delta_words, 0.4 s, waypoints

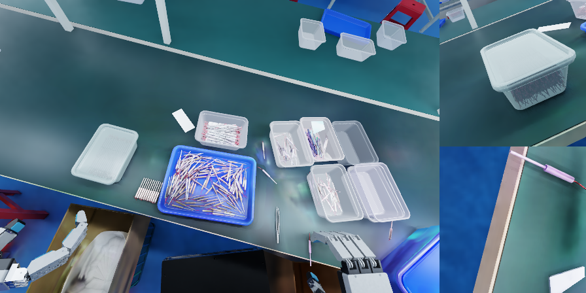R 356 598 -99, -6 99 15, -52 10 -85, 75, tips -101 -53 143, -122 -145 145, -94 -160 142, -67 -177 139. L -413 525 8, -7 35 93, 100 -1 7, 107, tips -104 45 145, -136 173 142, -106 187 141, -75 199 139. Camera 631, 9 90 42, 100 -10 0

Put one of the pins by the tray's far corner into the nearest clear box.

R right 1 down 2 away 2 tipaway 0 open 4t500500500 L right 0 open 2t500501500i500500500m500500500r500500500
